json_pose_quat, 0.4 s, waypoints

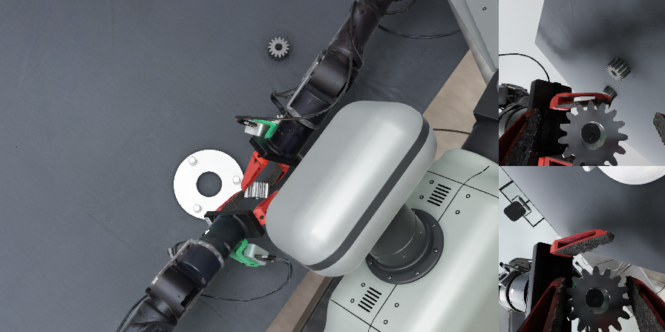R 245 0 137, 2 88 -47, -60 -37 -71, 42. L 240 13 132, -2 -88 -47, 61 36 -71, 81. Camera 166 137 1205, 10 -14 -98, -81 -59 0
{"right": {"position": [0.245, 0.000, 0.137], "rotation": [0.489, -0.813, 0.276, 0.155], "gripper": 0.042}, "left": {"position": [0.240, 0.013, 0.132], "rotation": [0.157, 0.281, 0.810, -0.490], "gripper": 0.081}}

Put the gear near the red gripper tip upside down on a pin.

{"right": {"position": [0.246, 0.000, 0.138], "rotation": [0.490, -0.813, 0.275, 0.156], "gripper": 0.000}, "left": {"position": [0.240, 0.014, 0.136], "gripper": 0.004}}
